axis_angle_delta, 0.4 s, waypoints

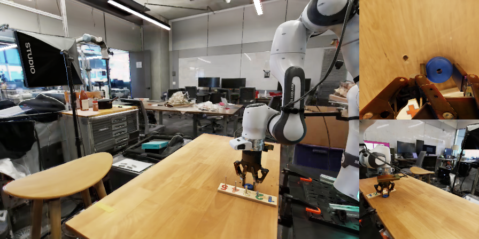R 355 75 13, 1 0 -100, -98 18 0, 37. Camera 253 824 443, 50 -84 -20, -86 -51 0

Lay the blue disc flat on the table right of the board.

position: -0.6 0.0 2.1; rotation: 0.07 -0.32 -0.94 0.6; gripper: 0.0
